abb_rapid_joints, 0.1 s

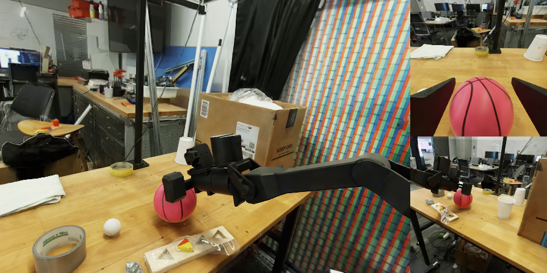R joints 4 100 68 12 -1 0, 531 37 128, 94 7 -34, 8 -100 0, 85. Camera 109 368 412, 68 -67 -29, -67 -73 11
MoveAbsJ [3.8,100.2,68.4,11.9,-0.6,-0.1], vmax, fine, tool0;
g_MoveTo 84.8;

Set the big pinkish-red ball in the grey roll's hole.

MoveAbsJ [4.2,102.3,67.5,14.7,0.1,0.2], vmax, fine, tool0;
g_MoveTo 86.0;
